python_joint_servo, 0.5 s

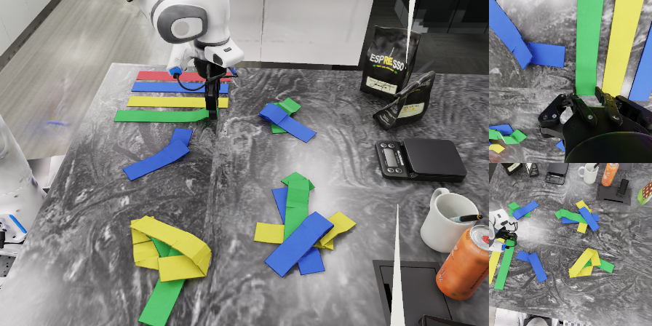R joints 23 4 -7 -124 -1 127 25, 520 144 29, -2 -3 -100, 16 99 -3, 49. Camera 472 -766 711, 11 71 -70, 99 -14 1
arm.servo_j([0.396, 0.077, -0.116, -2.164, -0.020, 2.217, 0.441])
arm.gripper.move(0.049)

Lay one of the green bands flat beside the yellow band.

arm.servo_j([0.390, 0.151, -0.117, -2.107, -0.014, 2.259, 0.423])
arm.gripper.move(0.010)
